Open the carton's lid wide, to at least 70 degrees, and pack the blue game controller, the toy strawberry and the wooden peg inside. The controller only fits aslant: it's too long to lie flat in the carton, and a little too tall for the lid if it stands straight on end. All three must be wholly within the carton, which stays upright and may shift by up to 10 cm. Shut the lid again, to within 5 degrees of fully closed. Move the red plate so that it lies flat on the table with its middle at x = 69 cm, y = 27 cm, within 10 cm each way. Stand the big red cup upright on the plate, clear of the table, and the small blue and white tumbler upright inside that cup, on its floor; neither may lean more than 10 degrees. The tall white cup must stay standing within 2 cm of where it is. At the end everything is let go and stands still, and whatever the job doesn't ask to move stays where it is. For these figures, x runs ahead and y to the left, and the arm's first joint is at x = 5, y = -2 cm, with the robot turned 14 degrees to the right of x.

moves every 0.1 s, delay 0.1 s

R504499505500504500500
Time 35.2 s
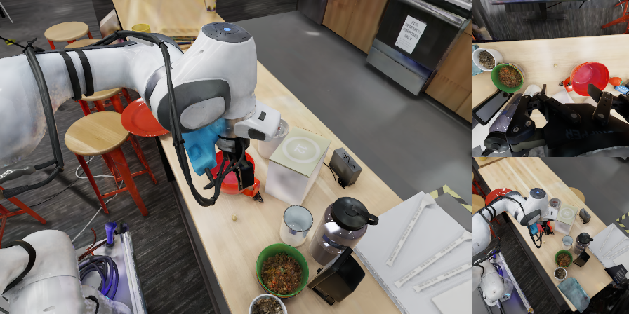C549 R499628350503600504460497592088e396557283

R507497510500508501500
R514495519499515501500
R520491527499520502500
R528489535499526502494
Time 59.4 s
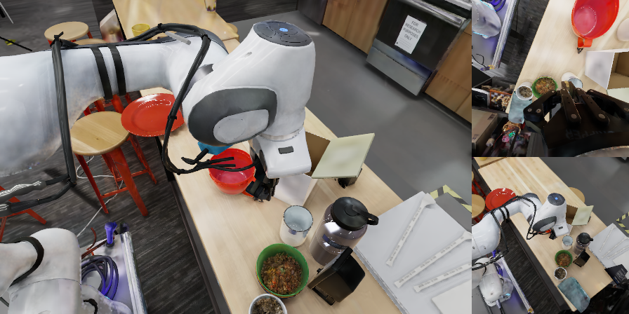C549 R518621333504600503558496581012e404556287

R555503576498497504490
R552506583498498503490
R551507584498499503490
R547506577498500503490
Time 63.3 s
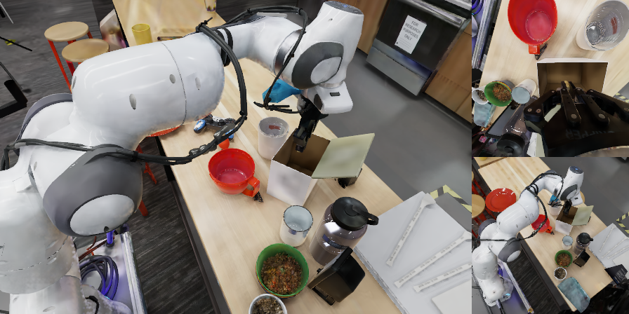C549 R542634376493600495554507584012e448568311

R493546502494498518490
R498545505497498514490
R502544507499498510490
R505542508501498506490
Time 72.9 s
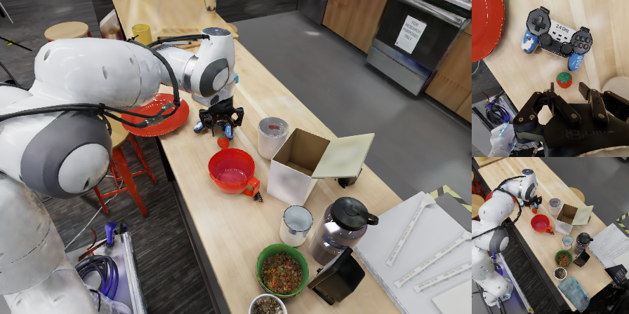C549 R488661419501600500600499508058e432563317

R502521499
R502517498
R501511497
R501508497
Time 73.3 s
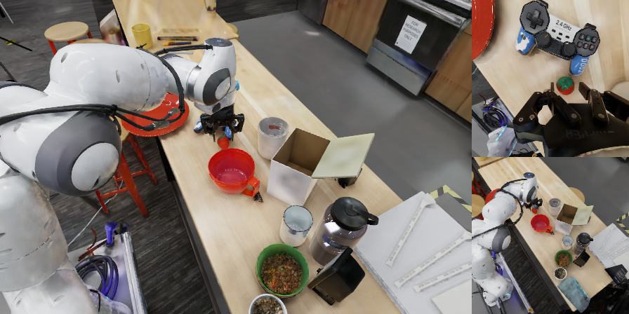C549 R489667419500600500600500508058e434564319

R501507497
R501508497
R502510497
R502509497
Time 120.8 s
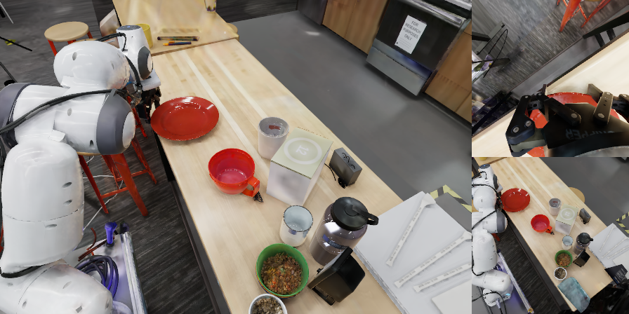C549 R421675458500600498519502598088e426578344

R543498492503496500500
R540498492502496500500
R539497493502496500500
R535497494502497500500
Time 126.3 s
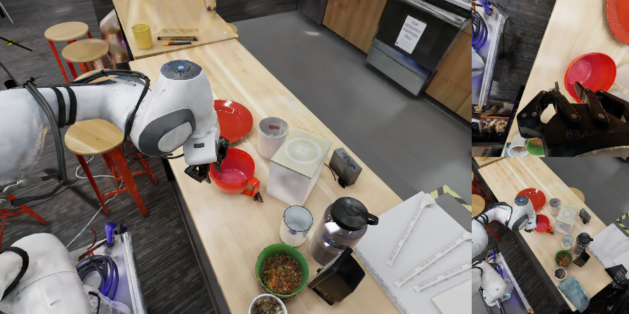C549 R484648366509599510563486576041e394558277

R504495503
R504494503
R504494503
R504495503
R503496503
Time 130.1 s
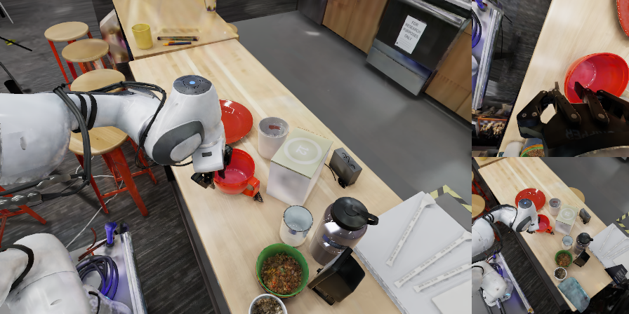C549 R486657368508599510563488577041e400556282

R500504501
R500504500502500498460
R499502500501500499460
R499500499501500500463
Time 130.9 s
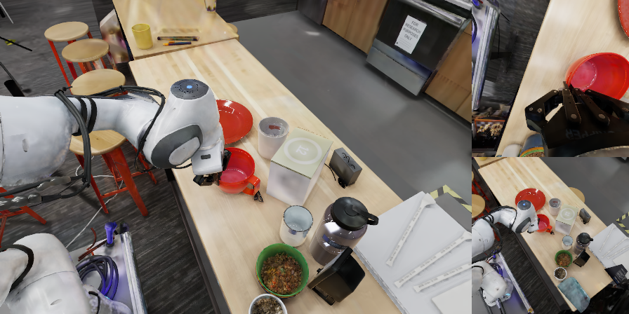C549 R486659368509599511562486577005e400556282

R500498499500500500495
R500498499500500500495
R500498499
hold
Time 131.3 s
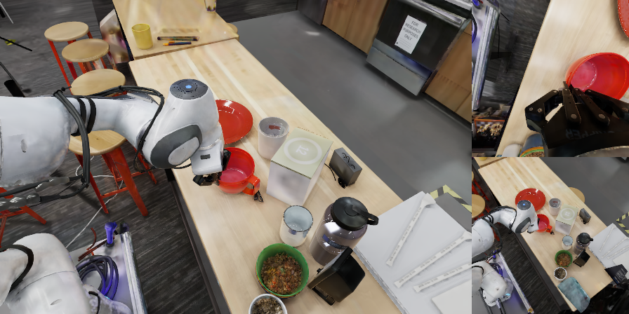C549 R486659368510599511562485577005e399556282

hold
hold
hold
hold
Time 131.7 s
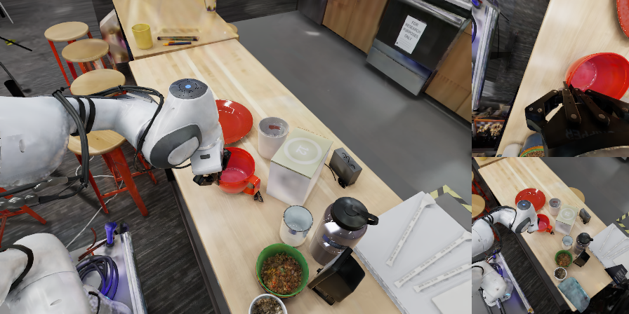C549 R486659368510599511562485577005e399556282

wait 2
R498490500
R498480501
R496465505
R496453509
R494454520
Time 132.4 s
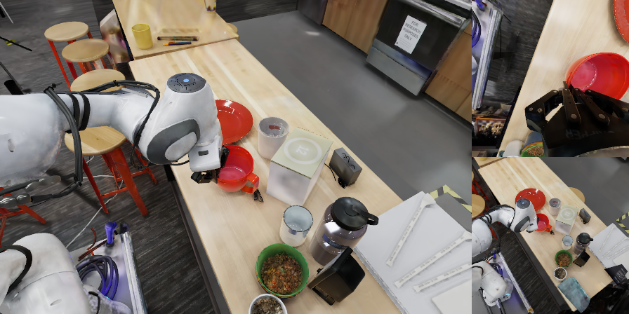C549 R485654368509599511562486577005e397557280

R493459529
R491473546
R489483559500503501495
R487492574499503502495
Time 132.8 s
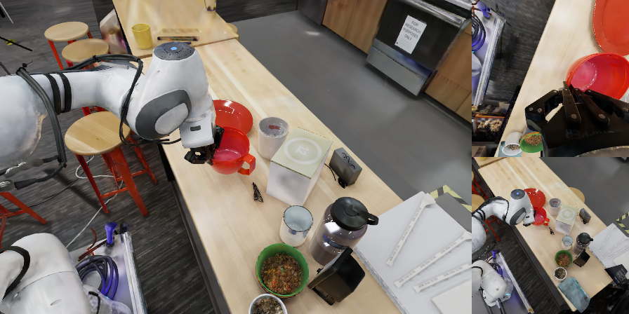C549 R482642375511599512560484578005e395557280

R487497583499503503495
R488500590499503503495
R490502593499503503495
R494506593498503502495
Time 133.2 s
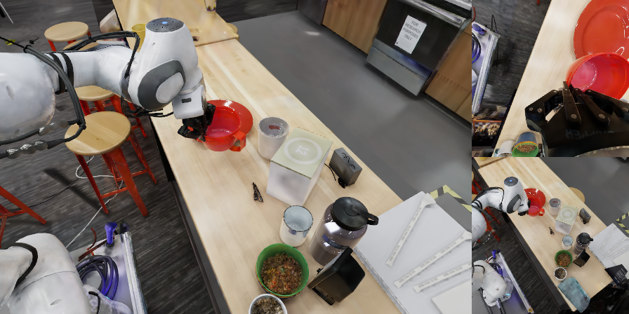C549 R475639396511599513560483578005e402556290

R497510593498503502495
R501515587498504502495
R504518582499504502495
R506524567499504502495
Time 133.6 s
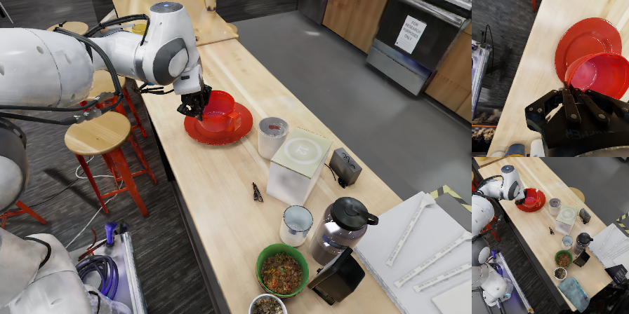C549 R472641419510599513560484578005e415557303

R507528554499503501495
R506528538498503500495
R505526527499503500495
R504518520500503499495
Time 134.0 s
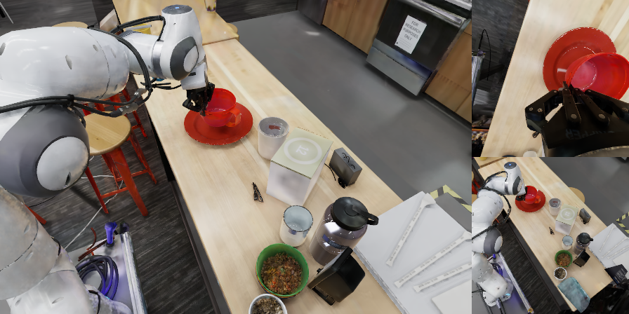C549 R473648431508599511561486578005e425560313

R504510517501503498495
R504505515501503498495
R503503514501503498495
R502503514501503498495
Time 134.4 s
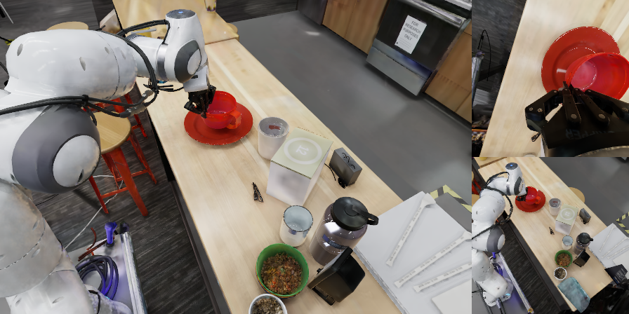C549 R473651432507599511561487578005e427561316

R502504513501503498495
R502505512
R503504509
R503503505
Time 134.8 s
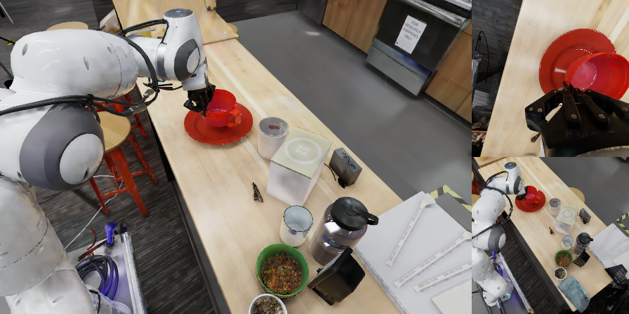C549 R473651435509599511562486577005e428562317

R503501501
R502499499
R500498498
R499498498
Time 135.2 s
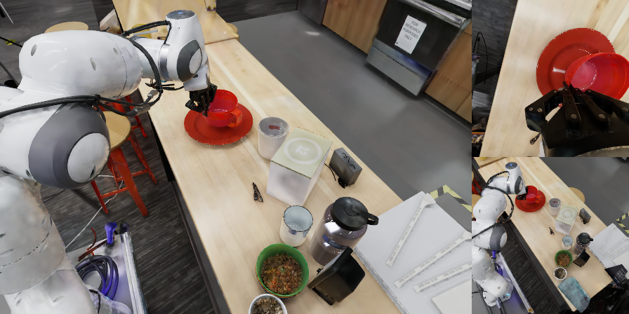C549 R474652436509599511563485576005e429563318

R499498498
R499499498
R499499498
R499499498
R499499498
R500499498
R500499497
R500499497
R500499497
R500500497
R499501497
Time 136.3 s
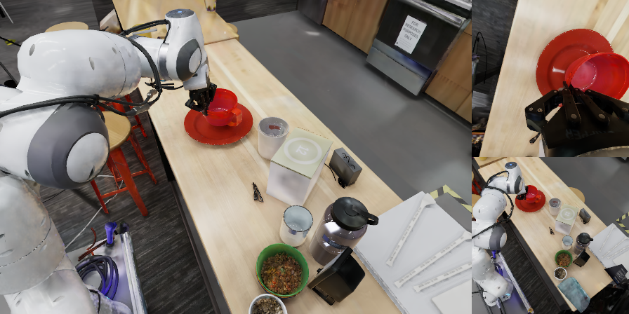C549 R474651436509599512563485577005e429563318

R499501497
R499501498
R499501498
hold
hold
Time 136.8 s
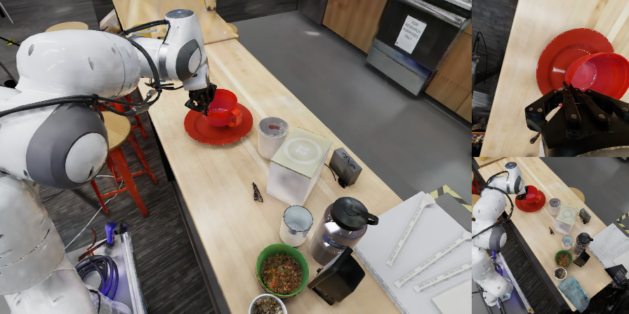C549 R474652436509599511563485577005e429562318

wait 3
R500505499
R500509499
R500512499
R500510500
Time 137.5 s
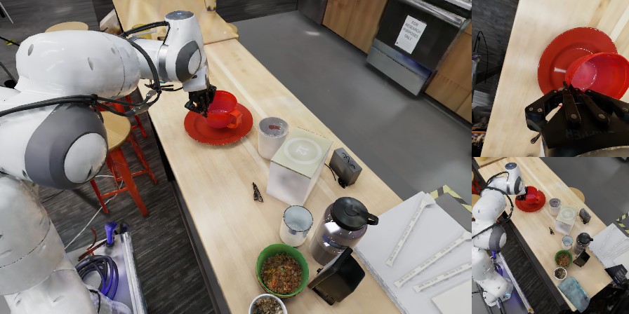C549 R473653435509599510563486577005e429562318

R500510502
R500510502
R500510503
R501511502
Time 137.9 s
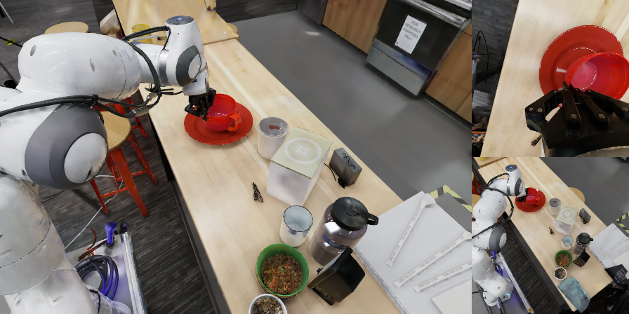C549 R473656434509599510563486577005e429562318

R501509503
R501506504
R502504505
R502502505
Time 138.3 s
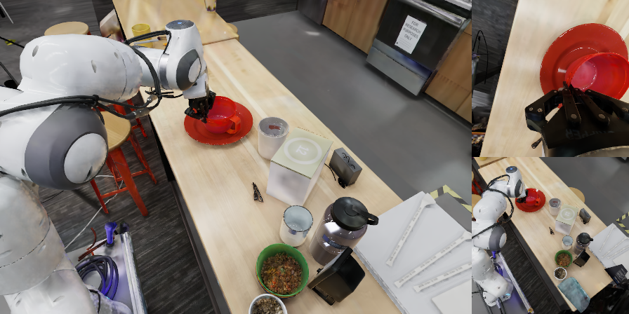C549 R473657433509599510563486577005e429562318

R502502505
R502502505
R501502504
R501502503500500500525
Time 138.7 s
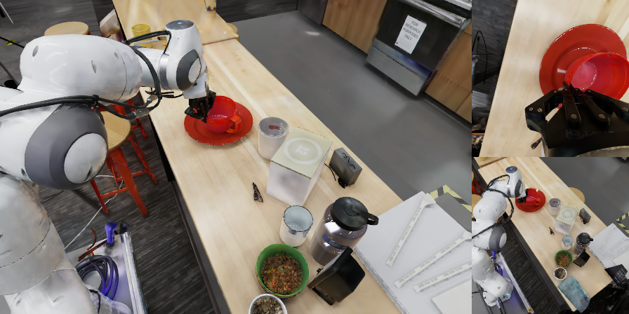C549 R473657434509599511562486577005e429562318

R501502503500500500525
R501502503500500500523
R500503502500500500514
R500503502500500501506
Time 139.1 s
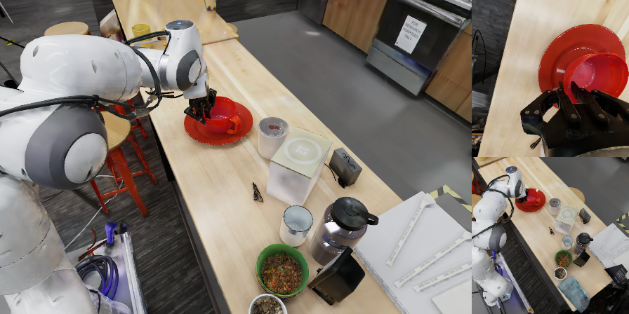C549 R473657434510599511562485577027e429562318

R500502502
hold
hold
R500498501
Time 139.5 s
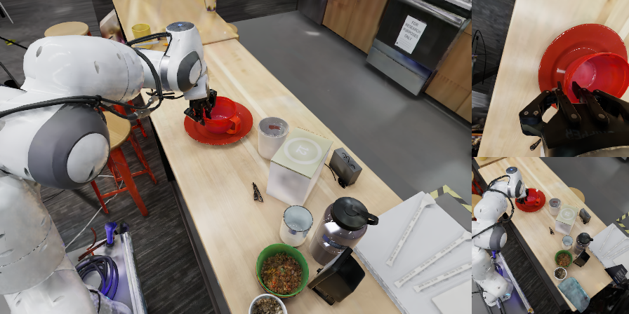C549 R473658434509599511562485577030e429563318

R500498501
hold
hold
hold
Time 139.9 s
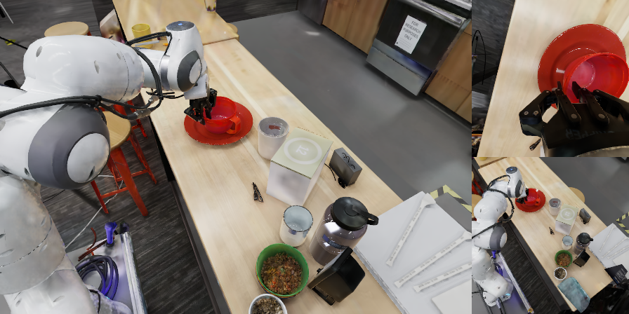C549 R473658435509599512562485577030e429563318

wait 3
R498489498
R497478497
R497462493
R496449487
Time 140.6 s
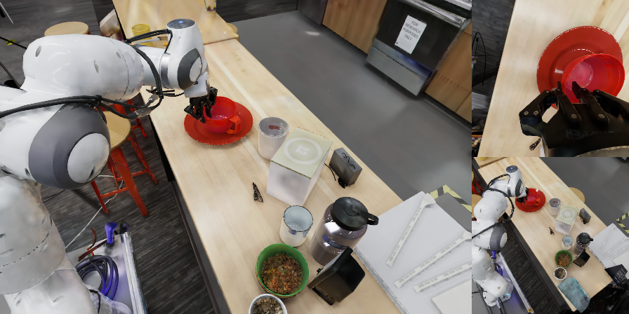C549 R474656436509599512563485576030e429562318

R499449476498501500500
R503454466498501500500
R513469449498503500500
R521482437497505501500
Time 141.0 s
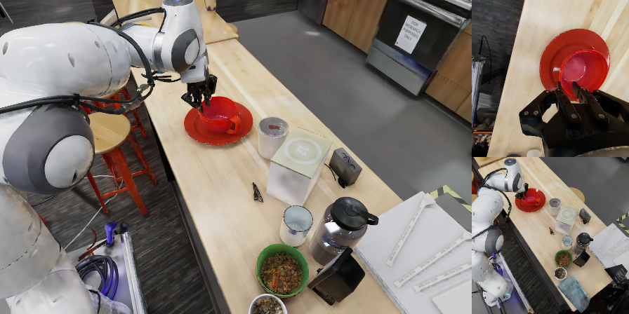C549 R474642432508599512566486574030e425560313

R527492422497507501500
R530497412496508501500
R529498407497508501500
R527498405497508501500
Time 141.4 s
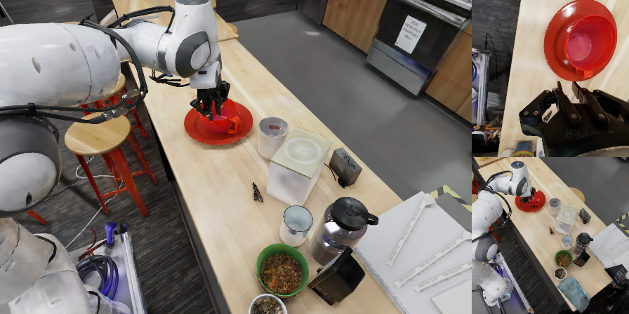C549 R485639414507599509572489568030e420557305

R526498406497509502500
R525498407497509502500
R525498409497510502500
R525499411498510502500
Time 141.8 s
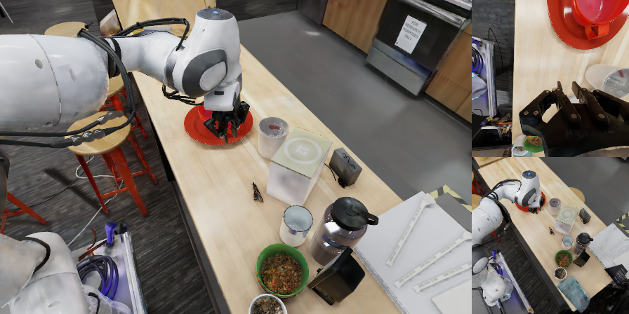C549 R497638389506600505580492559030e414555296

R526500413498509503500
R527500414498509503500
R530501417498507503500
R533502419498506502500
